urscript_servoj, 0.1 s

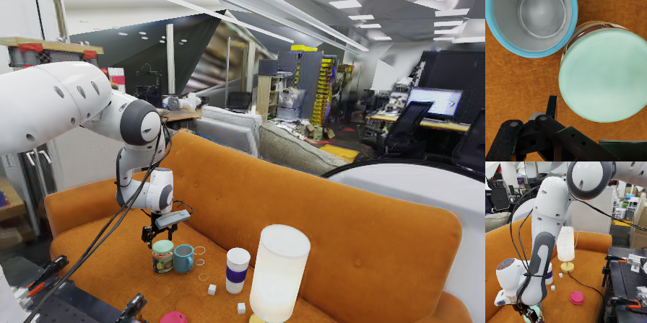R joints 3 74 11 -88 -20 156 -46, 580 158 109, -8 1 -100, -94 34 8, 88. Camera -75 -454 820, 87 34 -34, 39 -92 7
servoj([0.0522, 1.2963, 0.1897, -1.5303, -0.3417, 2.7214, -0.7948])
rq_move(0)

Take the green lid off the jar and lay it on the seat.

servoj([0.0554, 1.2960, 0.1885, -1.5284, -0.3301, 2.7128, -0.7961])
rq_move(116)
